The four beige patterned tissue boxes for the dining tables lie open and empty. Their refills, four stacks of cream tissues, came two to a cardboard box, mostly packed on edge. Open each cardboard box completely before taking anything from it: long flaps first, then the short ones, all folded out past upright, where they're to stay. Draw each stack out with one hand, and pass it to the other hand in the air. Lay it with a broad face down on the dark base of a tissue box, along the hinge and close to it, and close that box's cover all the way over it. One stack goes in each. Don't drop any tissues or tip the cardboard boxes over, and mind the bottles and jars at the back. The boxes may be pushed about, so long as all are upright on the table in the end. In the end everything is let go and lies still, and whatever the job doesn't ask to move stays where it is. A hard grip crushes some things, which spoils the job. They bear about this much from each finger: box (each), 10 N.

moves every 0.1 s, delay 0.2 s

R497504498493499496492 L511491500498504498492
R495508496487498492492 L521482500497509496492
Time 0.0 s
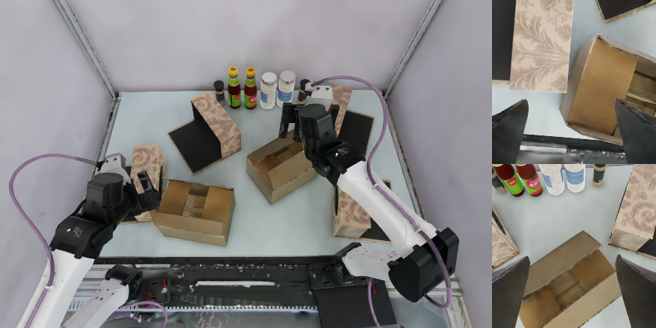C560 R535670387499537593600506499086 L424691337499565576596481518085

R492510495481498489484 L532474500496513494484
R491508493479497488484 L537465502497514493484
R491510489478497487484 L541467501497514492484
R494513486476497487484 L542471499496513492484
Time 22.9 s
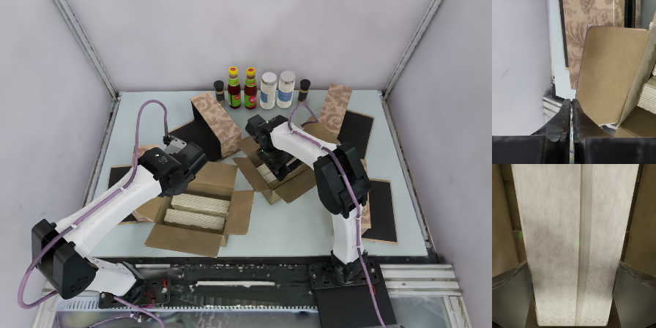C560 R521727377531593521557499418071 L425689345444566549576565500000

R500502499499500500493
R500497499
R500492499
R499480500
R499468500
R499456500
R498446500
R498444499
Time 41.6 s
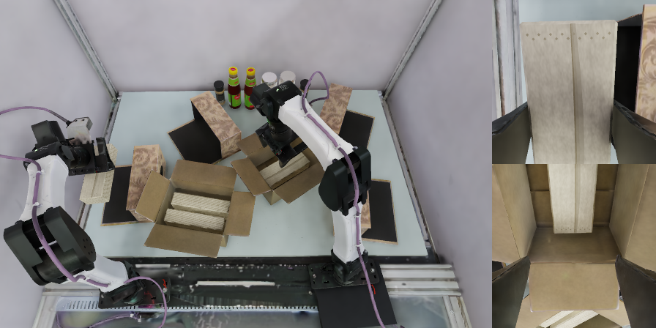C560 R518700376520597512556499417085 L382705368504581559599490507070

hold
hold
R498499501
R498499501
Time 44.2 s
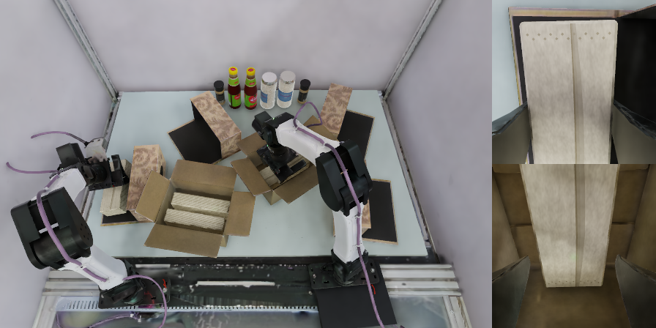C560 R520729377520597513554500416085 L385729369510580559598482509070

R500523500 L512511498498501496490
R500525499 L512513498498501496490
R501525499 L510514498498500497490
R501519499 L506512500
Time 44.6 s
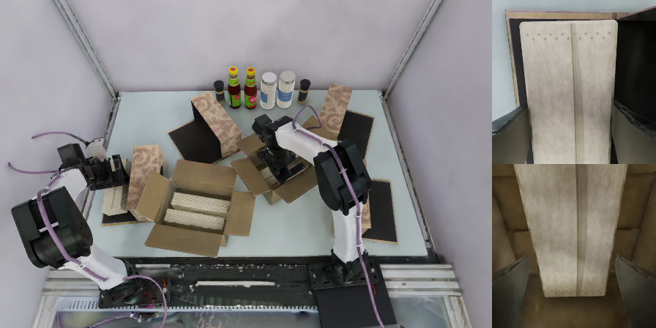C560 R520733377520597513554500416085 L387732369512581558598480509070

R500512499 L503509501
R500508500499499500492 L501505502501500500514
R500506499498499499492 L501505500500500500513
R501506498498499499484 L501505499500500500511
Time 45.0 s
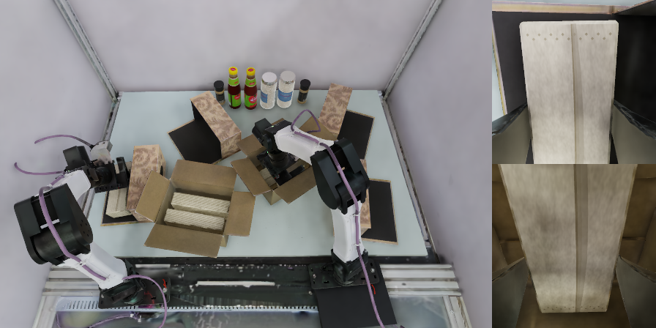C560 R520736377520597513554500416083 L388734369513580558597478509071

R501506497498499499485 L501506496
R501506498498499499488 L502508494497500499500
R501505498498499499494 L502507493496500499500
R501505498498499499494 L502507493496500499500
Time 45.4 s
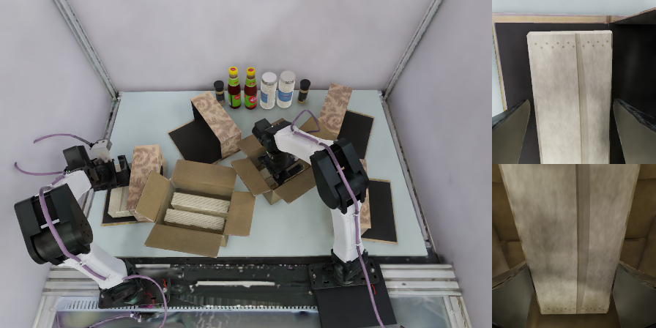C560 R520737377520597513554500416070 L388733371513579560597478508082

R501504498498499500494 L502506493497500500500
R500499498499499500504 L500497494497500500500
R500494498 L499487495
R500482498 L496476497
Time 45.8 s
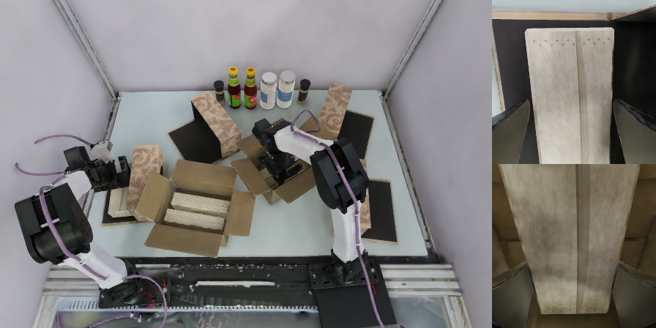C560 R520737377520597513555500416070 L389735370513580559597477508082

R500471499 L494467501
R500458499 L490449505502500504500
R498447501 L488437506503500505500
R497437502 L485430505503500507500
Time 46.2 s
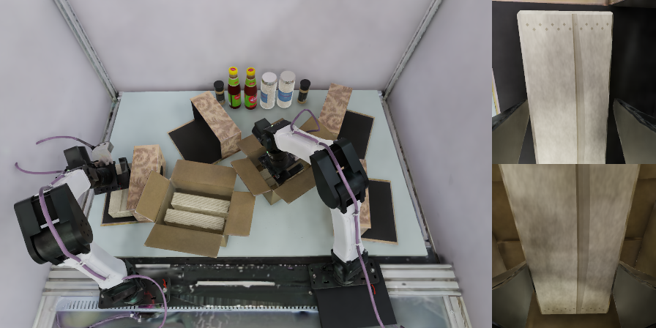C560 R520735376521597510556496417070 L390732368515582555597476509082

R498430501503501502500 L484431501502500508500
R500426498502501502500 L484435495500500508500
R501423496502501502500 L485437492499500507500
R503439493 L487454491499500506500
